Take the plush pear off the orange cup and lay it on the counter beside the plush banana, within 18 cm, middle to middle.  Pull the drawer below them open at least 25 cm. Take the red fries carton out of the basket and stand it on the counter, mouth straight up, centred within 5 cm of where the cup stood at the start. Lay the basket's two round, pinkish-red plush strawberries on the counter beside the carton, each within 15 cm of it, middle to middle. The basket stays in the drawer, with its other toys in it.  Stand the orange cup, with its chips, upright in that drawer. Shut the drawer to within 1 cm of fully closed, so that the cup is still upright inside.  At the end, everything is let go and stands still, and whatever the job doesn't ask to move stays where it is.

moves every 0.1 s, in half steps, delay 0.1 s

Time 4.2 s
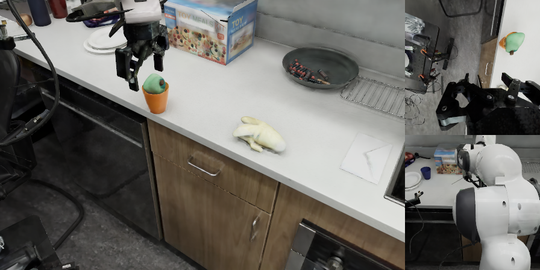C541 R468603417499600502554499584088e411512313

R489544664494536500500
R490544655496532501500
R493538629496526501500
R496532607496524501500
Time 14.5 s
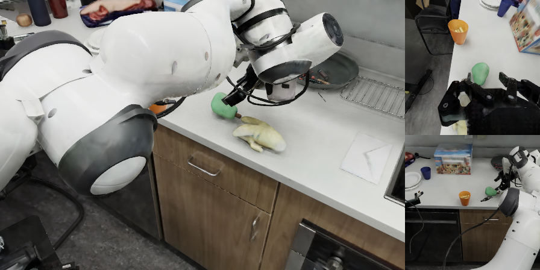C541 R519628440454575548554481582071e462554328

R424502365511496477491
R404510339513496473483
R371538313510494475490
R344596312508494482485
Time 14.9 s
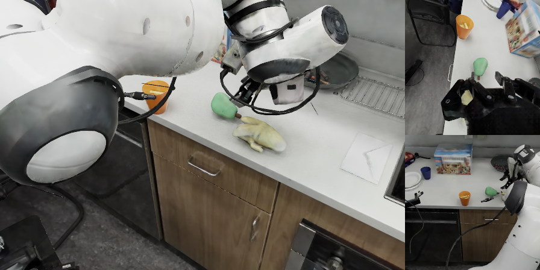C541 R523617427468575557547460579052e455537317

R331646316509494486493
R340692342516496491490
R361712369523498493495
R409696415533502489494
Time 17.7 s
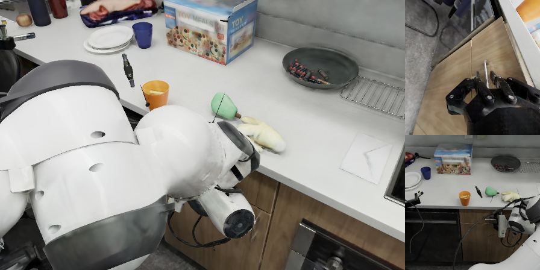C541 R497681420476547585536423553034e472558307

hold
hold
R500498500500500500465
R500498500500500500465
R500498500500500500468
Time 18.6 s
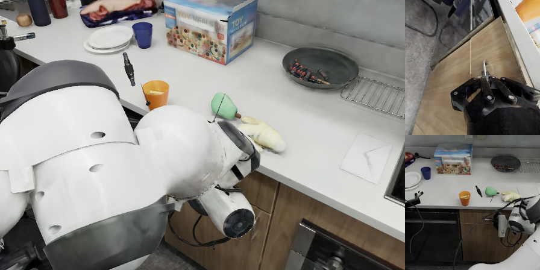C541 R498680421476547585536423552008e472558307

R498504494500500500491
R498504494
R498504494
R498504494
R498504494
R491502487
R485500476
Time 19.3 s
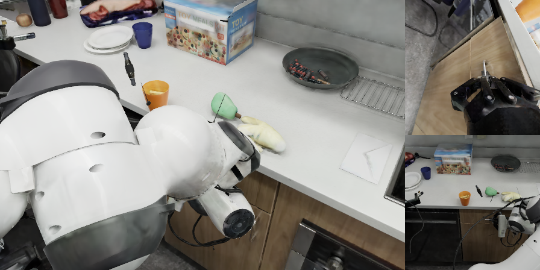C541 R498680421477546585536422552008e472558307

R467498450497498503491
R448498426494498505491
R430498399490498506491
R417498381487498509491
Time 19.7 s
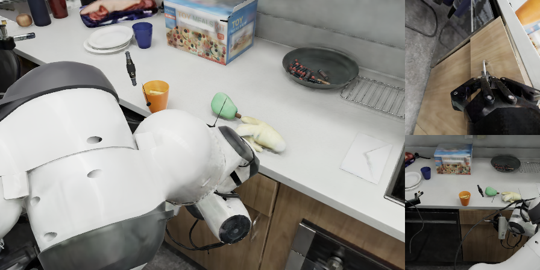C541 R494680416477546586537422551008e471556303

R410498369482498510491
R407498363482498510491
R406498362481498509491
R407498363481498509491
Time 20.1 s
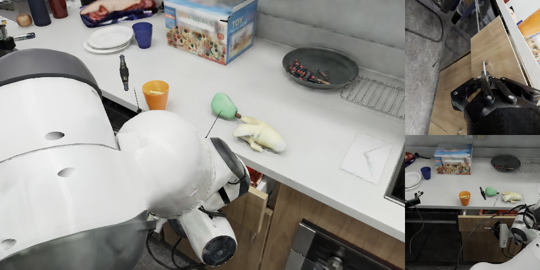C541 R484680400475548584540426554008e468548297

R408498365481498509491
R410498366481498509491
R411498368481498509491
R411498368481498509491
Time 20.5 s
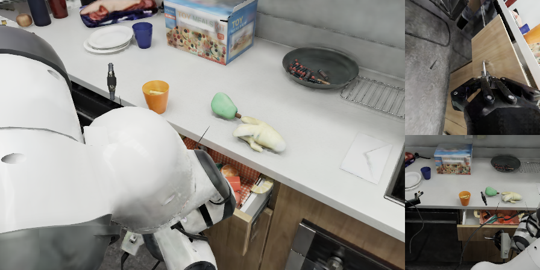C541 R472680384473552581543431558008e463540292

R412498369481498509491
R412498369481496509491
R414498371481496509491
R414498371481496509491
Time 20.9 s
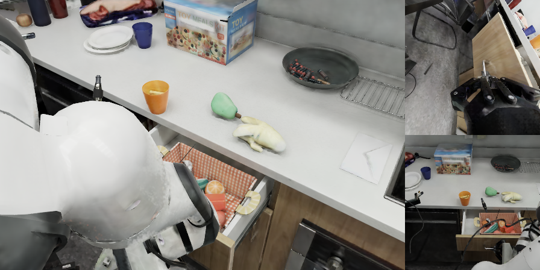C541 R461681369471555579546436562008e458534289

R422498380483494507491
R428498390486494505491
R446498414489494502491
R459498435490494501491
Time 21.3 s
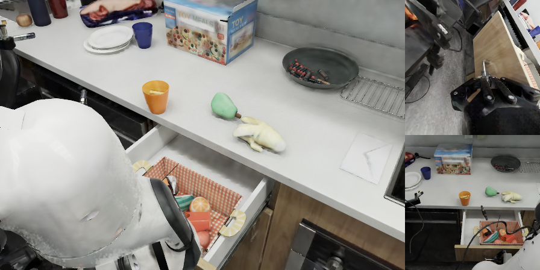C541 R452681355470558576548440564008e453529287

R476498457493494501491
R486498472493494501491
R493498483494494500491
R495498486496494501491
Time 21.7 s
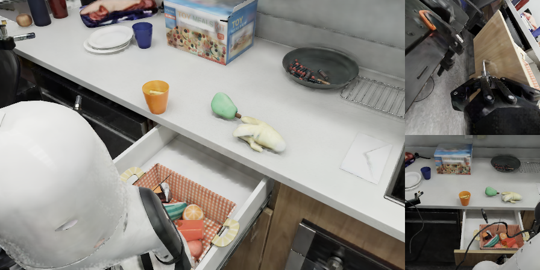C541 R449681351470558575548441565008e451527286

R493498483496494501517
R490498479496494501517
R490498479496494501517
R495496486497494500508
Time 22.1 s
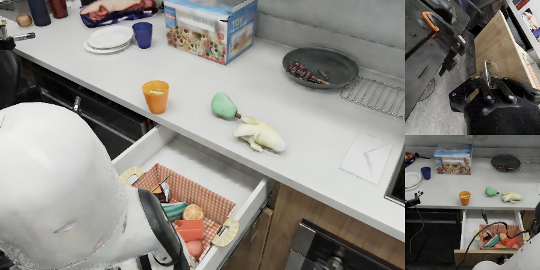C541 R448681349469559575549442565026e451527286

R503492492497494500500
R503492492497494500500
R503492492497494500500
R503492492497494500500
R503492495
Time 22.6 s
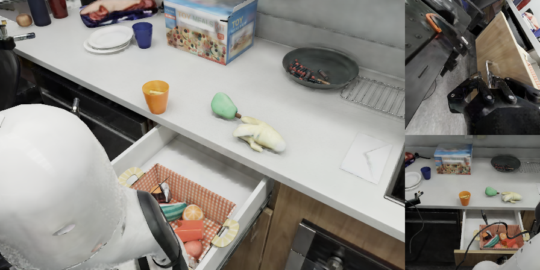C541 R447681349469559574547442566026e451527286

R505494496
R506494498
R504496499
R501496502
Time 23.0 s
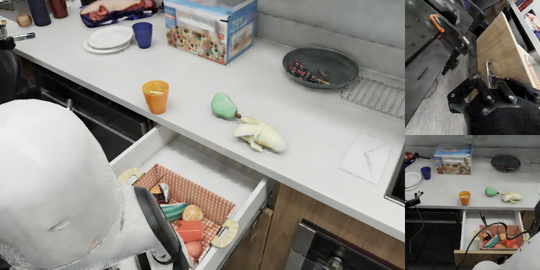C541 R448681348468560573547443568026e450526286

R498496504
R498498507
R498498507
R500498506
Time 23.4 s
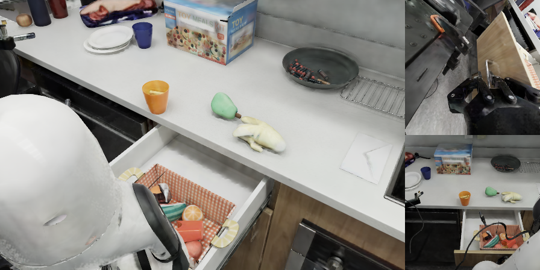C541 R448681348467560573546443568026e450526287

R501498504
R501498504
hold
hold
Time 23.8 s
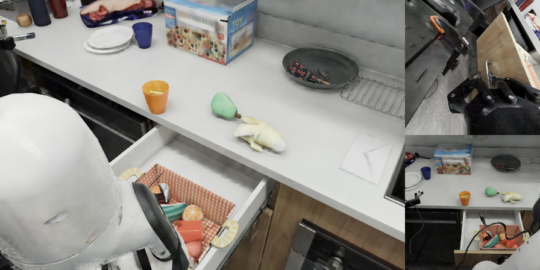C541 R448680348467560573546443568026e449526287

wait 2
R509492495
R515484487
R517462477497496503500
R518442469495492507500
R511410467490482516500
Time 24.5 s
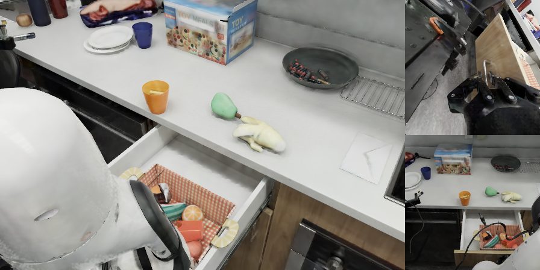C541 R449677347465559573547444568026e445523288

R505388464486476520500
R508382479485470519505
R516386497483468514505
R529406539487468506516
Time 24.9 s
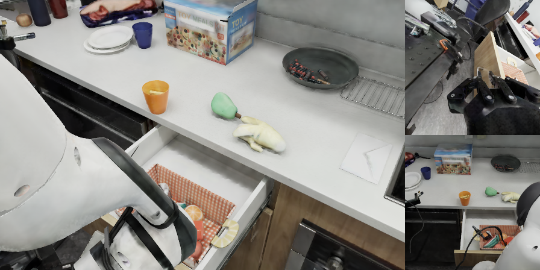C541 R450661344450557565544452576030e434516291

R540426574490466498512
R554446610496466490525
R562458632501464486515
R565462645504464483528
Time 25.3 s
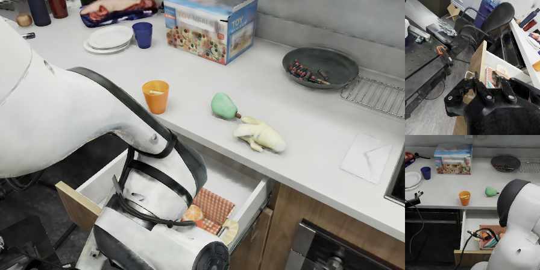C541 R455649357443561555530453583053e427513297

R569466649505462482518
R568470651504462480524
R566472652504460478518
R558474651502460472514
